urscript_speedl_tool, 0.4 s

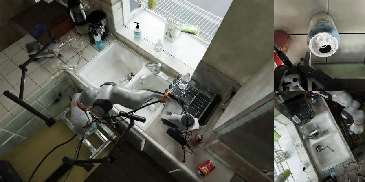R 302 1212 319, 11 98 14, -75 -1 66, 83. Camera 1376, 0 89 45, 100 0 0

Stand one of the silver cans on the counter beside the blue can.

speedl(in_tool([-0.021, 0.161, 0.056, -0.13, -0.04, -0.03]), a=5)
rq_move(15)
